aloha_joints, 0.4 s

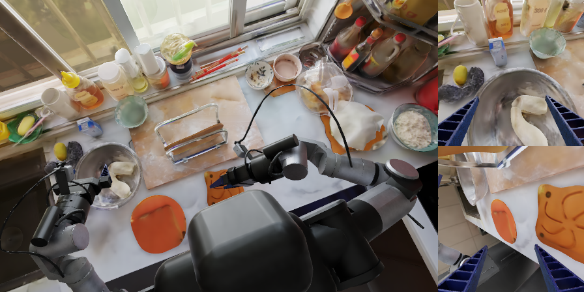R joints -7 -64 27 -136 -83 46 -36, 219 -46 128, 15 78 -61, -20 -58 -79, 74. L joints -2 29 23 -125 48 74 101, 435 323 164, 77 -22 -60, -25 -97 2, 103. Camera 132 -9 1065, 22 -10 -97, -39 -92 0
[-0.037, 0.513, 0.409, -2.179, 0.840, 1.286, 1.760, 1.00, -0.127, -1.113, 0.479, -2.375, -1.446, 0.806, -0.623, 0.72]

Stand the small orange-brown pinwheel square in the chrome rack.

[-0.037, 0.513, 0.409, -2.179, 0.840, 1.286, 1.760, 1.00, -0.309, -0.926, 0.681, -2.369, -1.053, 1.109, -0.770, 0.72]
